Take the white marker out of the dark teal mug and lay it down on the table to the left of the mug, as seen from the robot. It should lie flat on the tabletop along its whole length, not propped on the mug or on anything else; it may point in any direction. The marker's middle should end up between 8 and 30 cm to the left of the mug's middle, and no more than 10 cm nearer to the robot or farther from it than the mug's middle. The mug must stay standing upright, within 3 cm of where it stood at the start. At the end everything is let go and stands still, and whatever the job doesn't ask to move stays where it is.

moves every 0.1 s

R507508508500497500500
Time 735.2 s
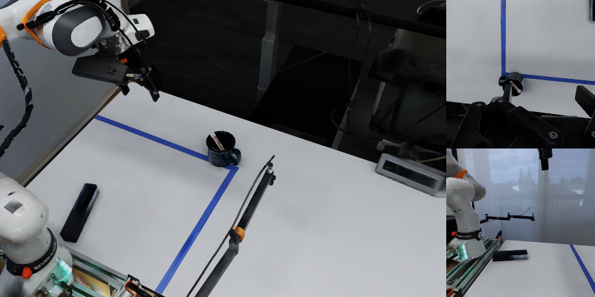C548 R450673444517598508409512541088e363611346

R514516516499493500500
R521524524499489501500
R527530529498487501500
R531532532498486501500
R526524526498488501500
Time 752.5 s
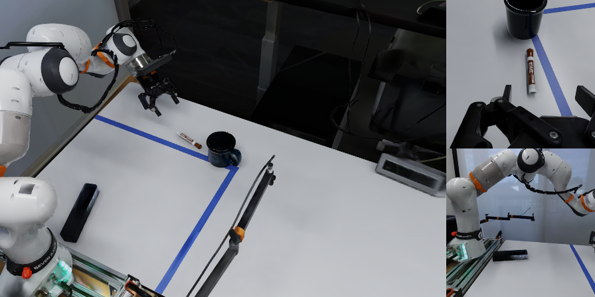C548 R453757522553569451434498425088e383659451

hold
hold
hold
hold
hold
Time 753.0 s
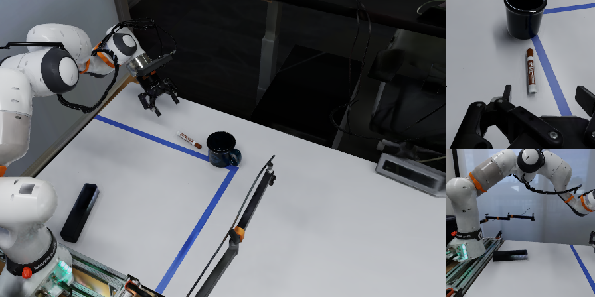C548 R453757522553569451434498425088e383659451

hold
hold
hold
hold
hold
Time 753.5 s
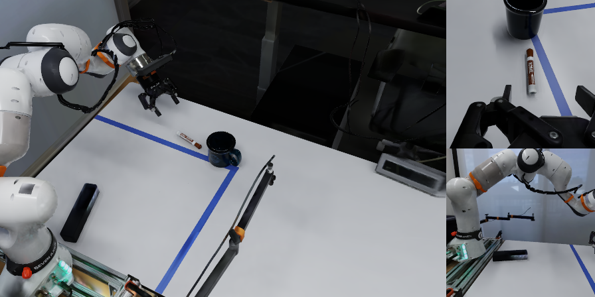C548 R453757522553569451434498425088e383659451

done
